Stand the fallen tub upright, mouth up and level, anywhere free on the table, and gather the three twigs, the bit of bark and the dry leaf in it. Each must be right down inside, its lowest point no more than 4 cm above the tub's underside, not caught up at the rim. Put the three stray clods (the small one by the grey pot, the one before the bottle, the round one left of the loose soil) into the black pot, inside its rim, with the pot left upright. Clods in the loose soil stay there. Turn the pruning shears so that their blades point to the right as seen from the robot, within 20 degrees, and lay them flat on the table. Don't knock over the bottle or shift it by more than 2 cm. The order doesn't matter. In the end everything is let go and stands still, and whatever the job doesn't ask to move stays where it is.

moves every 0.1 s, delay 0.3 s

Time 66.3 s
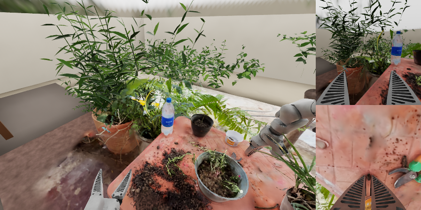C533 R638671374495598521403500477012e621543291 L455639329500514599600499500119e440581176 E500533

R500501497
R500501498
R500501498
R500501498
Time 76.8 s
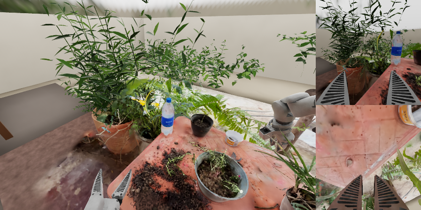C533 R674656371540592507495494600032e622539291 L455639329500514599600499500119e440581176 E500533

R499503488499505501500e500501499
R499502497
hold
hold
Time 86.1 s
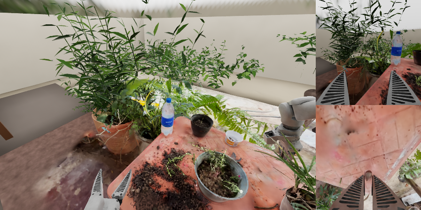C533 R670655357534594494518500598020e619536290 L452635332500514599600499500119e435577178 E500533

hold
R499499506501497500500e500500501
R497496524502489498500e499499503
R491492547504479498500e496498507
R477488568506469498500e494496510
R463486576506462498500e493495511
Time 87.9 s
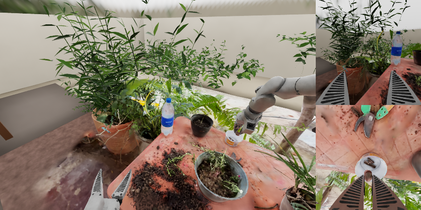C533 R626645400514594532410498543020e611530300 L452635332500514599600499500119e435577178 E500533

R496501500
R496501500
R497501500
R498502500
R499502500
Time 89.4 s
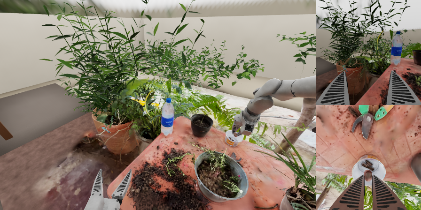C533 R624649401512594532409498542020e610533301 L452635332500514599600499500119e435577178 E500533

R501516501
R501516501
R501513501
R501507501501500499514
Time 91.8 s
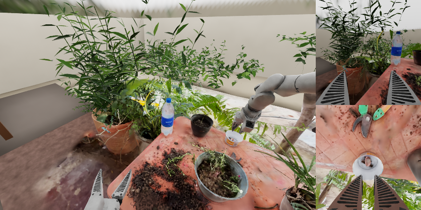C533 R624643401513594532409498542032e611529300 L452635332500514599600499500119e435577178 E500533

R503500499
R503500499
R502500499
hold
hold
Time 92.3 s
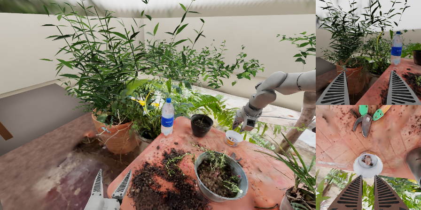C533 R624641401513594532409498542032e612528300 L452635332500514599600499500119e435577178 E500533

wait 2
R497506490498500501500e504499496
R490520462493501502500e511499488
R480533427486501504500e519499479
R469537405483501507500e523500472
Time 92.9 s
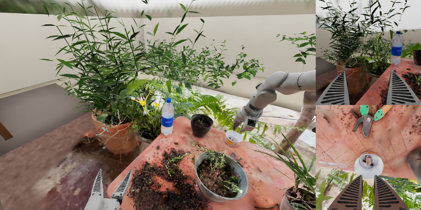C533 R624641401513594532409498542032e612528299 L452635332500514599600499500119e435577178 E500533

R460531399482500508500e522501469
R459521412485499508500e518502472
R470510443490499506500e511502482
R487503475496500503500e505501492
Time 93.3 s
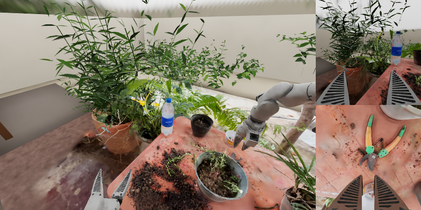C533 R614654370507599512410500543032e618528292 L452635332500514599600499500119e435577178 E500533

R497500495
hold
hold
hold
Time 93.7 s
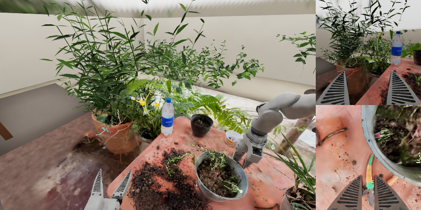C533 R605658350500600501409500542032e623528285 L452635332500514599600499500119e435577178 E500533

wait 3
R500504501
R500508501
R501510499
R502510499
R502508500
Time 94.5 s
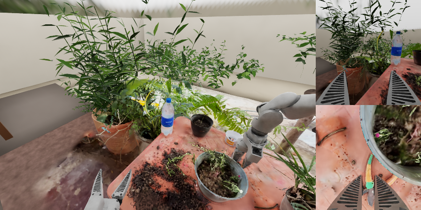C533 R604658351499600501410499543032e623528285 L452635332500514599600499500119e435577178 E500533

R502507501
R501507501
R501505501
R501504501
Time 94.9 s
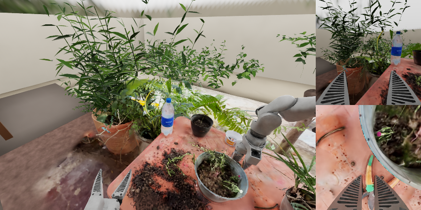C533 R604661350499600501410499543032e622529286 L452635332500514599600499500119e435577178 E500533

R502504502
R502505502
R501505502
R501505501
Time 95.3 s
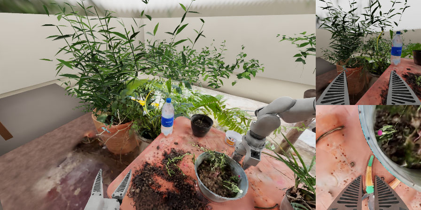C533 R605663350499600501410499543032e622530286 L452635332500514599600499500119e435577178 E500533

R501504501
R501504501
R501504502
R501505502
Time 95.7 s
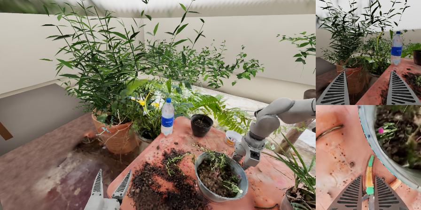C533 R605664350499600501410499543032e622530287 L452635332500514599600499500119e435577178 E500533

R501505502
R501504501
R501504501
R501504501
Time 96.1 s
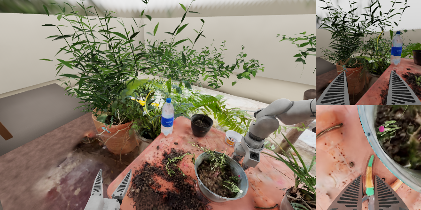C533 R605665351499600501410499543032e621531287 L452635332500514599600499500119e435577178 E500533

R501504501
R501502502500499499494
R501502502500499499494
R501501502500499499488
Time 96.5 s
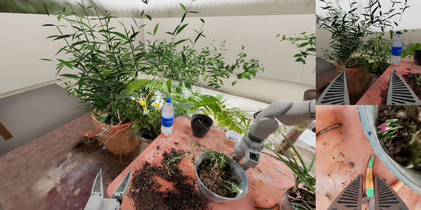C533 R605666350499600501410499543032e621531287 L452635332500514599600499500119e435577178 E500533

R501501501500500499488
R501501500500500500489
R500501500500500500491
R499501499500500500494
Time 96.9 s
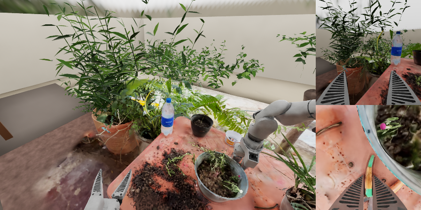C533 R605667351500600501410499543018e621532288 L452635332500514599600499500119e435577178 E500533

R499501499500500500494
R499501500500500500504
R499501500
R500501499
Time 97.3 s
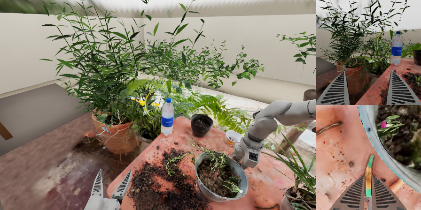C533 R605667351500600501410500543016e621532288 L452635332500514599600499500119e435577178 E500533

hold
R500495502
R500490504500501500500
R501485506500502500500
R499486507
R502487507500505501500
R505486507500508501500
R504488506500507501500
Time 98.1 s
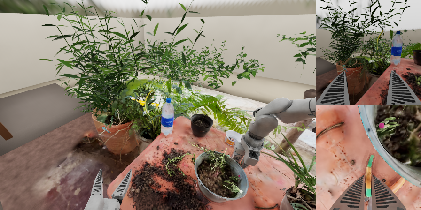C533 R606664352501600501410501544016e621531288 L452635332500514599600499500119e435577178 E500533

R507492504501510501500
R511495502501514500500
R510497502500511500500
R510499499500511500500
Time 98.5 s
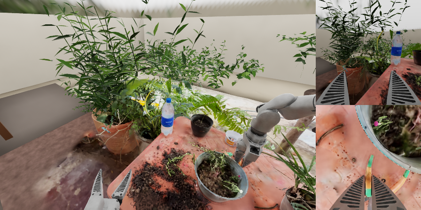C533 R608660353500600500414500552016e621530287 L452635332500514599600499500119e435577178 E500533

R513500497500515500500
R511500497500513501500
R512500498500513501500
R515500497500515500500
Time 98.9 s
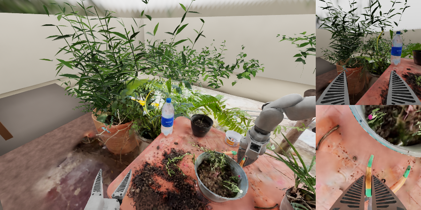C533 R612659354501600501424500565016e623530285 L452635332500514599600499500119e435577178 E500533

R513500497500513500500
R512500497500513500500
R513500498500515500500
R512500498500513500500
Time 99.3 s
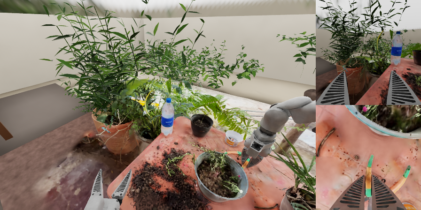C533 R617659353500600501437500578016e624531281 L452635332500514599600499500119e435577178 E500533

R511500497500513500500
R513500497500516501500
R511500497499513501500
R513500498499513500500
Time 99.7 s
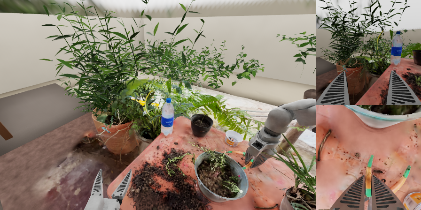C533 R621659352501600501452500588016e625532279 L452635332500514599600499500119e435577178 E500533

R513501498500515500500
R511501498500513500500
R511501497500513500500
R512500498500515501500e501496499
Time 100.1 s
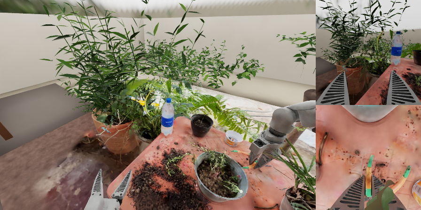C533 R626659351501600500470500595016e626532277 L452635332500514599600499500119e435577178 E500533

R511500498500513501500e500495501
R513498502501513500500
R513498502501515500500
R513499499500513500500
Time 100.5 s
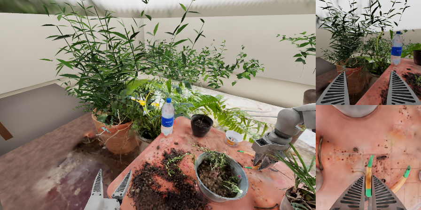C533 R631660349500600500488500599016e627532276 L452635332500514599600499500119e435577178 E500533

R511501498500513500500
R512503498500516500500
R510504498500513500500
R508507499500511500500
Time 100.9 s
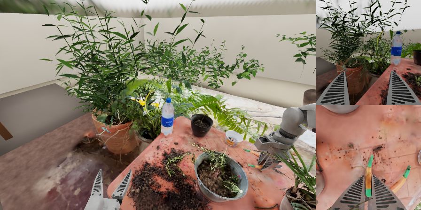C533 R636660350501600500506499600016e627532276 L452635332500514599600499500119e435577178 E500533

R506510499500511501500
R505510498500509500500
R503510498500506500500e497500507
R500510500500504501500e497500508
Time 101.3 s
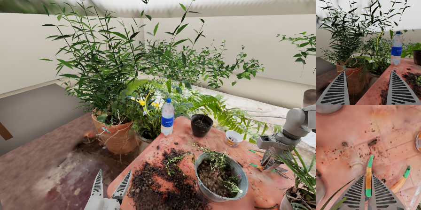C533 R640662349501600501523499597016e627533276 L452635332500514599600499500119e435577178 E500533

R500509502500503500500
R498507502
R498503500
hold
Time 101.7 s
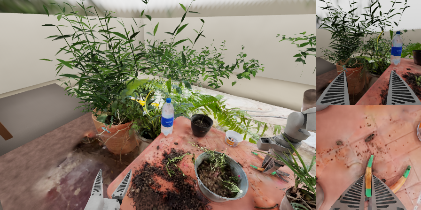C533 R641666349501600501531499595016e626534278 L452635332500514599600499500119e435577178 E500533

R499500500500501501517
R499500500500501501517
R498500500500501501511
R498501500
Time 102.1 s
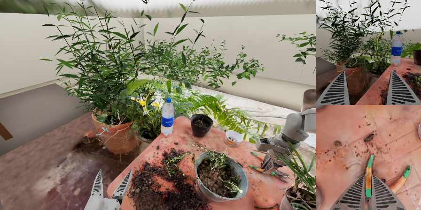C533 R641667349501600500531499595018e625535278 L452635332500514599600499500119e435577178 E500533

hold
hold
hold
R500494501500500500511
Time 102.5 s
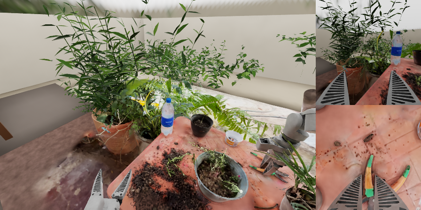C533 R641667349501600500532499595031e625535278 L452635332500514599600499500119e435577178 E500533

R500488501500500500511
R502484501500500499506
R504484499
R503484500
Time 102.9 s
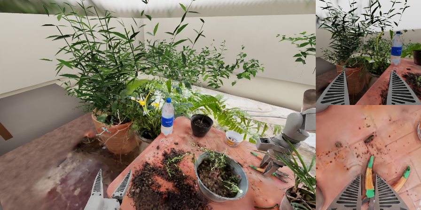C533 R640665349500600500532500595038e626534278 L452635332500514599600499500119e435577178 E500533

R504488501
R504495500
R505499499
R505500498
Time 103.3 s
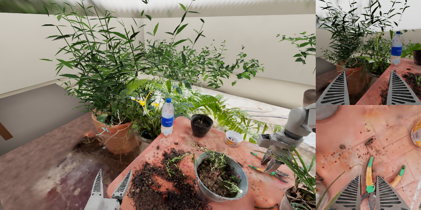C533 R640660349500600500532500595041e627532276 L452635332500514599600499500119e435577178 E500533

R505500498
R504500498
R504500498
R503500500
R502501500
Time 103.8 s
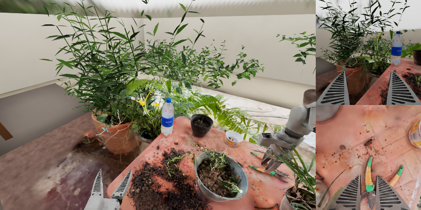C533 R640659349500600501532500595041e627531276 L452635332500514599600499500119e435577178 E500533

hold
hold
hold
R494501504500494500500e499500503
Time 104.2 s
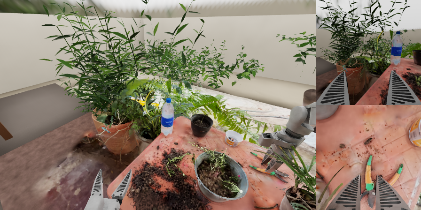C533 R641658349500600501532499595041e627531276 L452635332500514599600499500119e435577178 E500533

R476500515501480499500e496498510
R452501525501464500500e493497518
R435501524500456501500e490497523
R435503515499459502500e490497522
R452503505498472502500e493498515
R476501502499487501500e496500507
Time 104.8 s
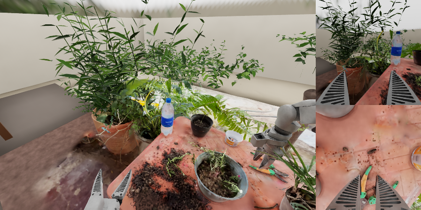C533 R630659355502600501499499600041e625530280 L452635332500514599600499500119e435577178 E500533

R491501501500496501500
R495500501
R496500501
R497500502
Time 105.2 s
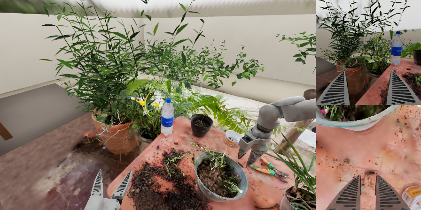C533 R616659357501600500467500594041e623529285 L452635332500514599600499500119e435577178 E500533

R496499502
R497500502
hold
hold
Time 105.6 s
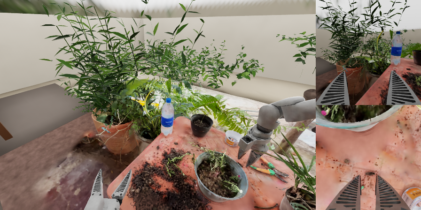C533 R616659357501600500466500594041e623529285 L452635332500514599600499500119e435577178 E500533

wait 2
R499506500
R499512500
R499513500
R498514500
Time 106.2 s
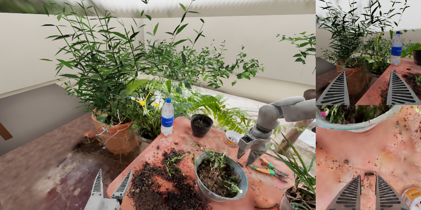C533 R615660358500600501466499594041e622530285 L452635332500514599600499500119e435577178 E500533

R497515499
R498511498
R498506499
R498504500
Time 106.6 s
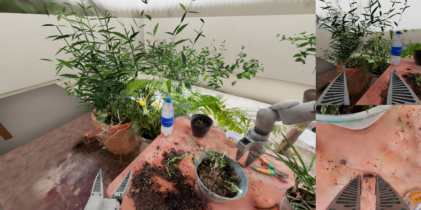C533 R615664358501600501466499594041e621532287 L452635332500514599600499500119e435577178 E500533

R498503500
R499503500
R498502500500501500495
R498501499500501500495
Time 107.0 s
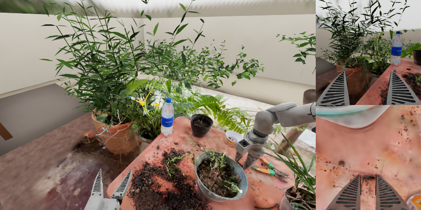C533 R615667358501600501466500594041e621533288 L452635332500514599600499500119e435577178 E500533

R498500500500500500495
R501499500500501500495
R501499500500501500495
R501499500500501500495
